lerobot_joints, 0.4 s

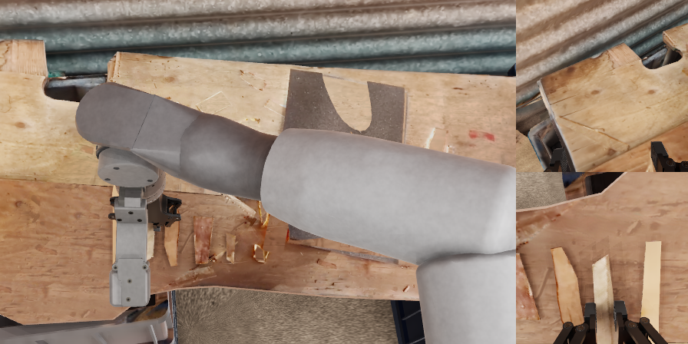R joints 98 -3 -121 -66 9 -24 62, 418 57 22, -1 0 -100, 1 100 0, 15. L joints 2 53 -30 -104 -24 58 -55, 467 411 197, 74 -36 -57, -43 -90 1, 72. Camera 150 -2 845, 38 -10 -92, -4 -99 10
{"right_j1.pos": 98.1, "right_j2.pos": -2.9, "right_j3.pos": -120.8, "right_j4.pos": -66.2, "right_j5.pos": 9.0, "right_j6.pos": -24.3, "right_j7.pos": 61.5, "right_grip.pos": 21, "left_j1.pos": 2.0, "left_j2.pos": 53.2, "left_j3.pos": -30.5, "left_j4.pos": -104.0, "left_j5.pos": -23.8, "left_j6.pos": 57.6, "left_j7.pos": -55.3, "left_grip.pos": 100}

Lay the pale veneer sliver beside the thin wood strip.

{"right_j1.pos": 96.4, "right_j2.pos": -3.6, "right_j3.pos": -120.2, "right_j4.pos": -64.9, "right_j5.pos": 7.3, "right_j6.pos": -24.8, "right_j7.pos": 61.5, "right_grip.pos": 39, "left_j1.pos": 2.0, "left_j2.pos": 53.2, "left_j3.pos": -30.5, "left_j4.pos": -104.0, "left_j5.pos": -23.8, "left_j6.pos": 57.6, "left_j7.pos": -55.3, "left_grip.pos": 100}
